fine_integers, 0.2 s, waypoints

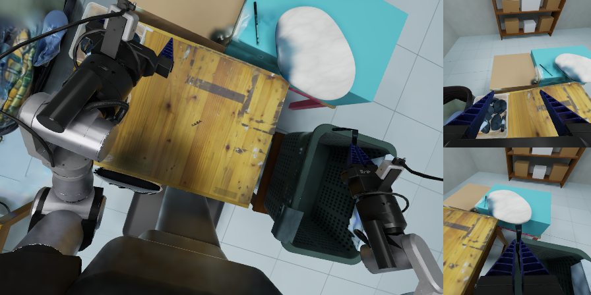R 369 -376 194, 79 21 -58, 26 -97 0, 11. L 449 224 263, 83 -11 -54, -14 -99 -1, 103. Camera 284 94 845, -5 -17 -98, 31 -94 15
36933,-37637,19439,-26662,-3514,-13857,1062,44887,22360,26345,27025,-1904,14705,10340

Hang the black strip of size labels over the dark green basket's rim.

38759,-42500,19413,-27261,-2018,-14200,0,44887,22360,26345,27025,-1903,14705,10340
